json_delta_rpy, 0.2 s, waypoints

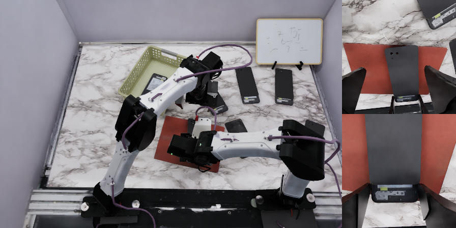R 169 -11 47, 55 -6 -84, -10 -100 1, 75. L 340 -15 106, 26 -7 -96, -18 -98 2, 92. Camera -155 76 940, 49 0 -87, -3 -100 -2

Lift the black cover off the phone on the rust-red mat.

{"right": {"position": {"x": 7.6, "y": 13.5, "z": 3.2}, "rotation": {"roll": 0.4, "pitch": -4.8, "yaw": -1.9}, "grip": 0.67}, "left": {"position": {"x": -2.4, "y": -1.6, "z": -26.0}, "rotation": {"roll": 0.9, "pitch": 0.1, "yaw": 1.8}, "grip": 1.00}}
